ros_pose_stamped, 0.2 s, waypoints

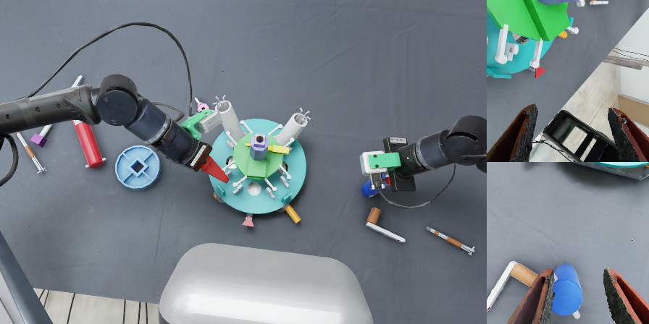R 406 -229 129, -7 42 -90, 98 19 1, 34. L 347 96 222, -28 -66 -69, -33 -61 72, 51. Camera 159 23 1027, 26 3 -96, 10 -99 0
right_pose: {position: {x: 0.4060, y: -0.2292, z: 0.1288}, orientation: {x: -0.620, y: -0.753, z: -0.144, w: 0.166}}
right_gripper: {position: 0.0344}
left_pose: {position: {x: 0.3471, y: 0.0964, z: 0.2216}, orientation: {x: 0.895, y: -0.213, z: -0.065, w: 0.386}}
left_gripper: {position: 0.0508}

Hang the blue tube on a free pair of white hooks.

right_pose: {position: {x: 0.4044, y: -0.2426, z: 0.1302}, orientation: {x: -0.620, y: -0.760, z: -0.125, w: 0.146}}
right_gripper: {position: 0.0349}
left_pose: {position: {x: 0.3509, y: 0.0980, z: 0.2278}, orientation: {x: 0.890, y: -0.196, z: -0.079, w: 0.404}}
left_gripper: {position: 0.0520}
